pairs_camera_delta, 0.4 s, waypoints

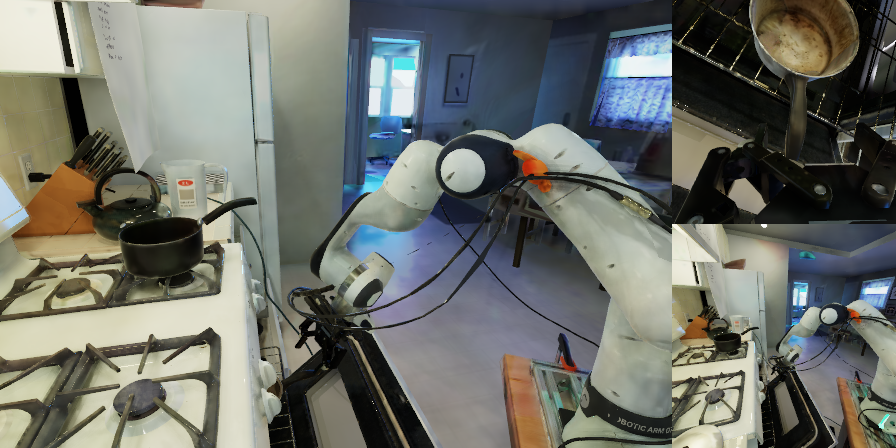R -81 364 999, -59 80 12, -59 -53 61, 84. Camera 441, 3 -94 -34

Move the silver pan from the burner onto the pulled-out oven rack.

position x=+4 y=-5 z=-10 rotation rx=-1.0 ry=-2.0 rz=+0.0 grip=-1
